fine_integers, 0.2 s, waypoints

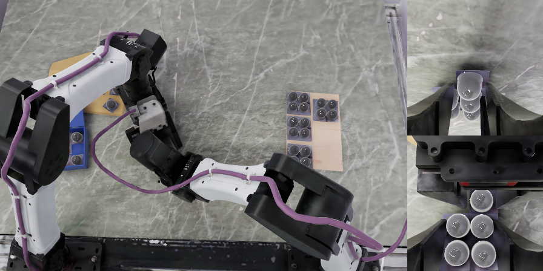R 292 115 33, 76 41 -51, 48 -88 1, 50. L 329 121 28, -1 0 -100, 49 -87 -1, 34. Camera 15 -10 833, 33 0 -94, 3 -100 1
29170,11550,3277,-24597,-6392,-14023,4992,32859,12149,2797,-30344,-7899,207,3380

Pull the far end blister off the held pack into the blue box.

29160,11553,3260,-24597,-6404,-14035,4452,32859,12149,2797,-30344,-7899,207,2687
